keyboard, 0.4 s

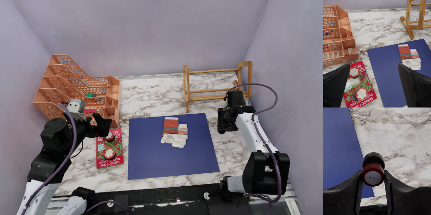R 292 819 432, 3 92 39, 100 0 -9, 38. L -255 617 368, 28 27 92, 95 -20 -23, 88. Camera 934, -1 83 56, 100 2 0

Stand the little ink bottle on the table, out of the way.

R> d39 f30 w2 e7 x13
